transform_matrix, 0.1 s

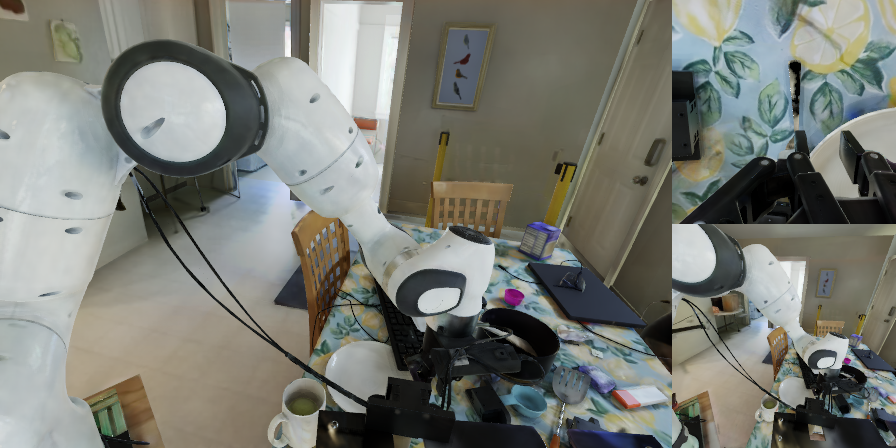R 559 -207 97, -1 -2 -100, -84 53 0, 26. Camera 91 -407 655, 61 67 -41, 76 -65 6
matrix: -0.535 -0.845 -0.007 0.559 -0.845 0.535 -0.017 -0.207 0.018 -0.003 -1.000 0.097; gripper: 0.026

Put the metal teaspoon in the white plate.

matrix: -0.505 -0.863 -0.003 0.566 -0.863 0.505 0.001 -0.216 0.001 0.003 -1.000 0.086
